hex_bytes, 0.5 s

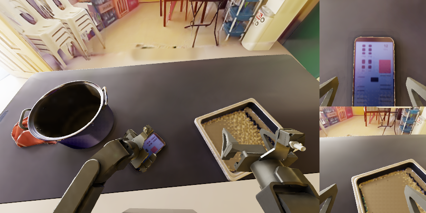R 221 330 125, 3 34 94, 100 -1 -3, 99. L -73 513 138, 36 86 35, 70 0 -72, 99. Camera 564, -2 84 55, 100 3 0

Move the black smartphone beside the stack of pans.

80080080080080080002A7A481B8AE80080080001B
